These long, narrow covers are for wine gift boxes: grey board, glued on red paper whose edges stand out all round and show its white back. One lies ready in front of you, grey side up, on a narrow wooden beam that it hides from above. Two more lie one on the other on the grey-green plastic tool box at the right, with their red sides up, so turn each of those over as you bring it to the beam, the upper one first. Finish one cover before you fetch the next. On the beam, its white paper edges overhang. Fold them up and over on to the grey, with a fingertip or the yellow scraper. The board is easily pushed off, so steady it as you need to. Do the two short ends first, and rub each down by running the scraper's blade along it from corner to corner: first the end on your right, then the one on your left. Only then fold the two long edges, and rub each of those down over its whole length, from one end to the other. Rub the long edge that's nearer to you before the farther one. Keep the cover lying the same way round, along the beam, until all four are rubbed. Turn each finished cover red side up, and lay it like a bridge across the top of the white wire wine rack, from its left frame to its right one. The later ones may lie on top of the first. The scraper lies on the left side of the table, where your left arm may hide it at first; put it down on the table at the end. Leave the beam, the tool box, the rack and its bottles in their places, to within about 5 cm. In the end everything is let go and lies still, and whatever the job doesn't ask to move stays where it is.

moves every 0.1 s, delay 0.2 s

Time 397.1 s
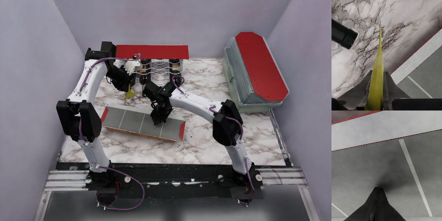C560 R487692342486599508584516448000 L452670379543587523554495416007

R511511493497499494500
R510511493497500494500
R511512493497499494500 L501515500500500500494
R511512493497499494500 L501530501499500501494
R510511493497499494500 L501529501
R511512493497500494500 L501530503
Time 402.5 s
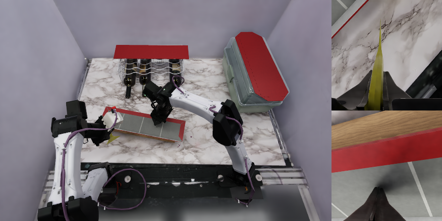C560 R487692342486599508584516448000 L437677321543585532555504416007

R511511493497500494500 L503488518
R510511493497500494500 L503485517503500500494
R510511493497499494500 L503486515501500501494
R511511493497500494500 L503490514499500501494
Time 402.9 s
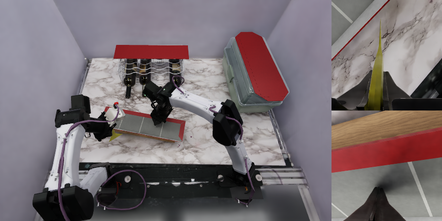C560 R487692342486599508584516448000 L438677325544585529554501416007

R510511493497500494500 L502494514497499501494
R510511493497499494500 L502495515496499501494
R510512493497499494500 L503496518497499501494
R510511493497500494500 L503497521498500501494
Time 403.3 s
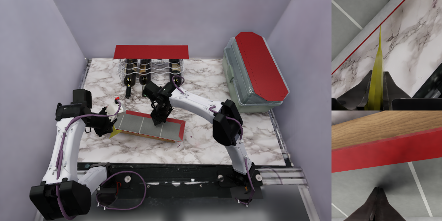C560 R487692342486599508584516448000 L439675328543587526554498416007

R510511493497500494500 L504498523500500500494
R510511493497499494500 L504498525501500500494
R510511493497499494500 L504498529503500500494
R511511493497500494500 L505497533506501500494
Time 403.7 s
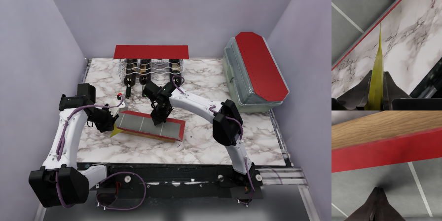C560 R487692342486599508584516448000 L440676330542589518555491417007

R510511493497499494500 L505496537508501500494
R510511493497499494500 L505495542511501500494
R510511493497499494500 L505492544513501499494
R510511493497499494500 L505490545515501499494
